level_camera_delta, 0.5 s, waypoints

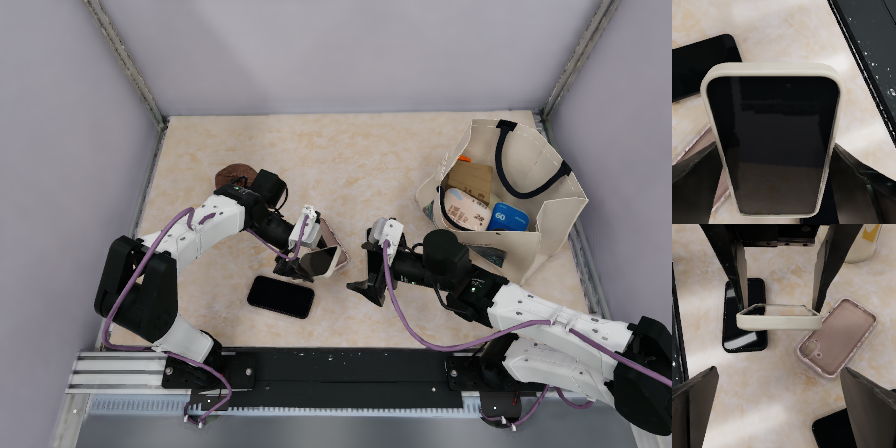R 18 768 338, -91 23 33, 34 0 94, 86. L -70 821 370, 82 47 -31, -35 -1 -94, 75. Camera 955, -3 87 49, 100 4 0

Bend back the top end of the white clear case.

R505509497498500496499 L500500500500499500484
